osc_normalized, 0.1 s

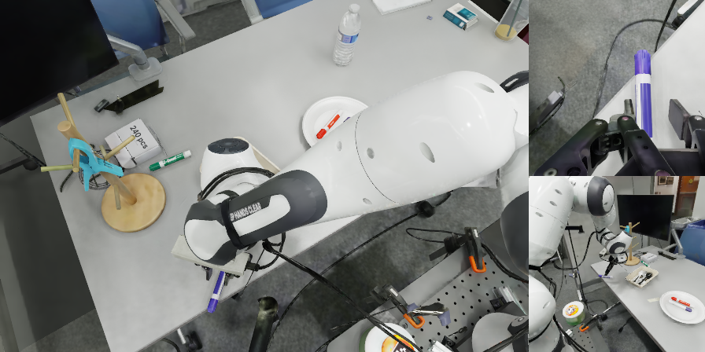R 440 427 45, -33 36 -87, 75 67 0, 39. Camera 265 411 827, 38 -24 -89, -53 -85 0

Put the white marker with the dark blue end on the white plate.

[0.000, 0.000, 0.000, 0.000, 0.000, 0.000, 0.11]
